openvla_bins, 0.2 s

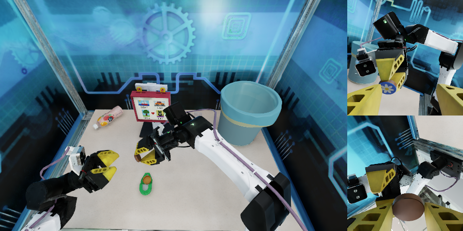R -112 137 558, -87 48 10, 48 79 38, 31. L -182 145 510, 91 -41 -1, 18 42 -89, 57. Camera 807, -1 -69 -72

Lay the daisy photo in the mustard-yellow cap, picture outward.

125 126 125 126 125 131 0 128 128 128 128 128 128 158
